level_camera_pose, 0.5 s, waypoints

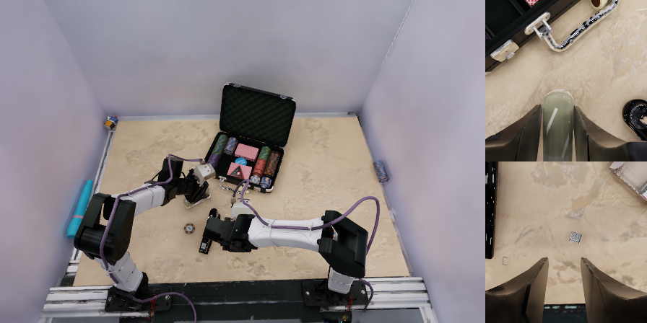R -15 940 299, -3 90 44, 100 5 -3, 33. L -138 958 498, 65 65 39, 52 -1 -86, 28. Camera 1000, 0 83 55, 100 -1 0
R496735325497590544600505497033 L466740375565565539552499414028

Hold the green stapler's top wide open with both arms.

R498739324510594532596499473032 L466740374566565539551499414000
